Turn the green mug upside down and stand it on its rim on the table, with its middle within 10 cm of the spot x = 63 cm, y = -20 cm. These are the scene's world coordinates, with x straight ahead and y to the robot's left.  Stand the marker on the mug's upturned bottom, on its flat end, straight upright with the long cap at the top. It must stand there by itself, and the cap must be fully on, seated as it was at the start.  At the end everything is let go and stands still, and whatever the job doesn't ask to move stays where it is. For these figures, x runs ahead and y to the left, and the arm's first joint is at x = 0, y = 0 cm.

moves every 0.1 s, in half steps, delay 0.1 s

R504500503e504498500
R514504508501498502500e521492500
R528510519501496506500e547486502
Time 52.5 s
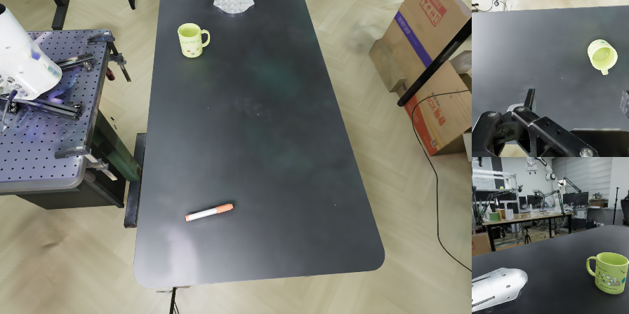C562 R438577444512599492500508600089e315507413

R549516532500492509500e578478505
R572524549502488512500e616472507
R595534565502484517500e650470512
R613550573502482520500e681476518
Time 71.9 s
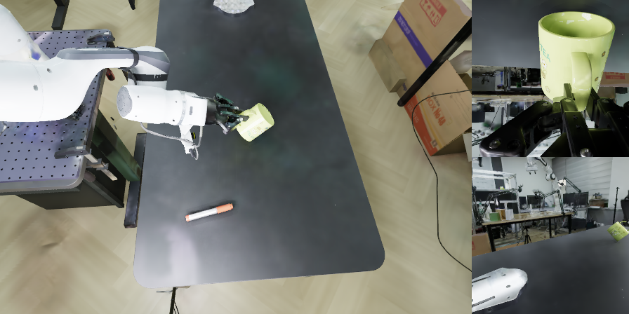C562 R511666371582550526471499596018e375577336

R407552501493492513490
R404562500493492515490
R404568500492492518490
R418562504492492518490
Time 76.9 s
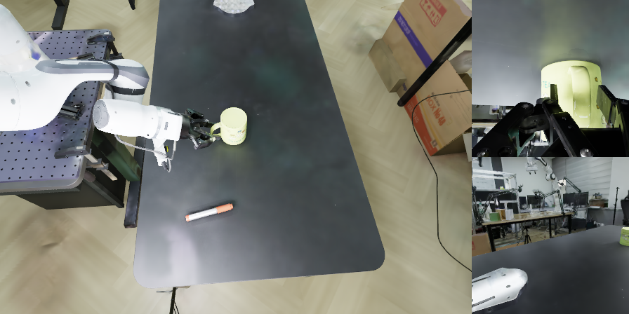C562 R489683367575562525468499595047e366576333

R491492496
R484484495
R468464488
R454446479497500504500
R444424469495500512500
R437408464494500522500
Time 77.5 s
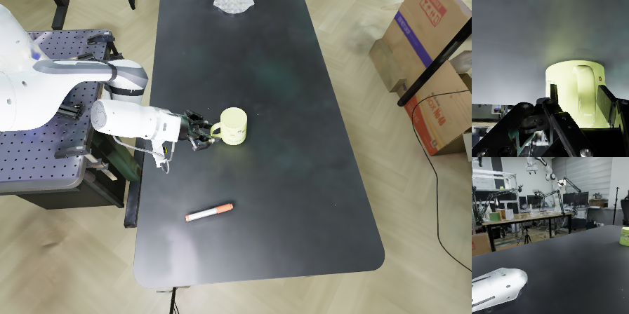C562 R488680364575561524470501595047e365571334

R443404458491500537500
R451408452488500550500
R461420441484502559500
R469428430482504562500
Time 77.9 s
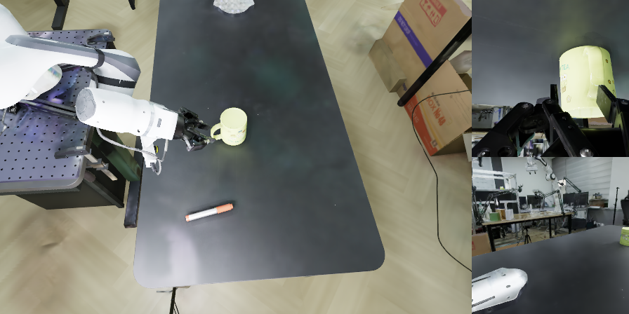C562 R485669356564574522469499595047e364553340

R476448447485504547500
R488464432485506540500
R490482419486506537500
R491498412491506537500
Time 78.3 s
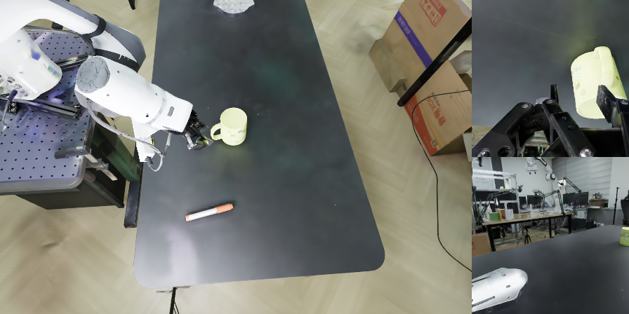C562 R484662348546587515469500595047e370535352

R497500403491508537500
R503498401491508537500
R504498400491508537500
R506504399489506538500
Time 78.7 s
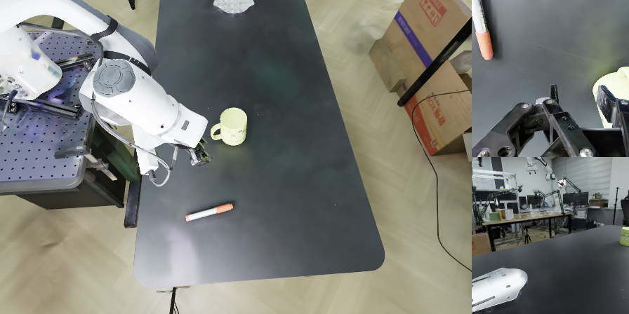C562 R484663334530595511470499596047e376534356

R505512397487506539500
R506518406488506536500
R507538408489506538500
R507550412489504538500
